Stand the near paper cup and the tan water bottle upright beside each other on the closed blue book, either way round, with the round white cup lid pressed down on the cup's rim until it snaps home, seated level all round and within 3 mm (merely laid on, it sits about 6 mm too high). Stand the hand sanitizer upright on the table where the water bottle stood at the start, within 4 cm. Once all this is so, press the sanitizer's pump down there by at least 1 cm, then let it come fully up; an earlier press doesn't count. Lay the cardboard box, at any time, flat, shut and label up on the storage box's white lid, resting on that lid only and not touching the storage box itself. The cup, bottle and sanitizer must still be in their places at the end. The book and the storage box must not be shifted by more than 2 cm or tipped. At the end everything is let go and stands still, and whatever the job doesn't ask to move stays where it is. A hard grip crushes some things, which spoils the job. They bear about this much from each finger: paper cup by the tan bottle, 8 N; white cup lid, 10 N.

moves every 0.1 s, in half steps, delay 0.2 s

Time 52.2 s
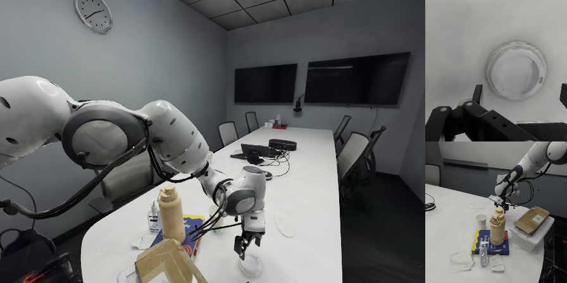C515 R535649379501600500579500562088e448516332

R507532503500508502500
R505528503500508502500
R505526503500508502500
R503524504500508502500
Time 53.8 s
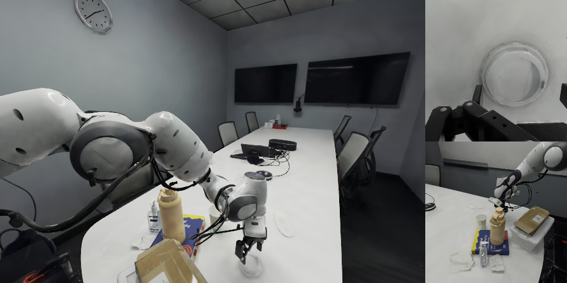C515 R536654379500600500581500559088e450522333

R496496501
R496498499
R498498498
R498498498
R498498498
R498510498
R498520500
R498524500
R498530500
R502532502
R505534503
R509534505
R513528506
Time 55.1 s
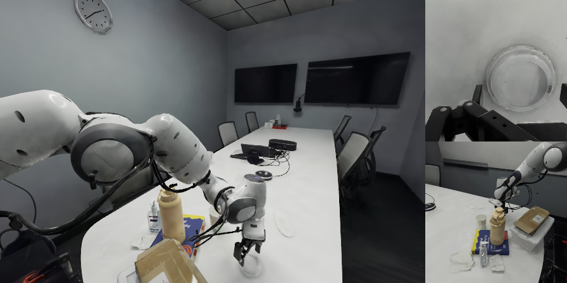C515 R534657379499600499581501559088e450523333

R515526508
R515526508
R517524507
R517520507
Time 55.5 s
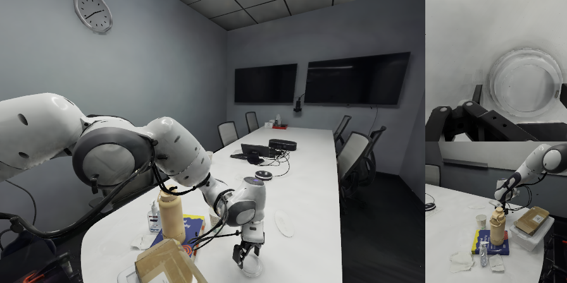C515 R533659379498600499581502559088e450524333

R518518509
R518516509
R515514508
R515514508
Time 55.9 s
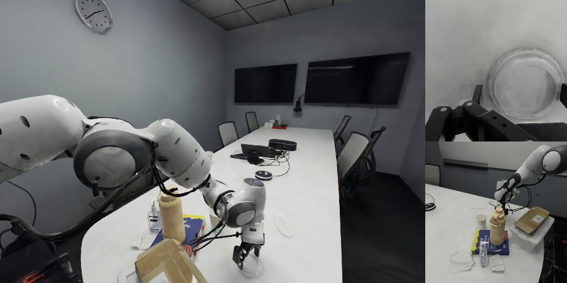C515 R534660379498600499581502559088e450526333

R513514506
R511510506
R509506505
R505502503
